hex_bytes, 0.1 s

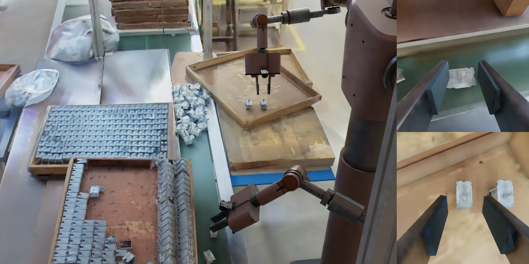R 268 1260 2008, 3 86 -51, -100 1 -5, 38. L 52 1285 1273, -74 67 9, 12 0 99, 32. Camera 1312, 0 59 81, 100 0 0

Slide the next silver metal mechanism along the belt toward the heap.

800800800800800800832800800800800800800AF3
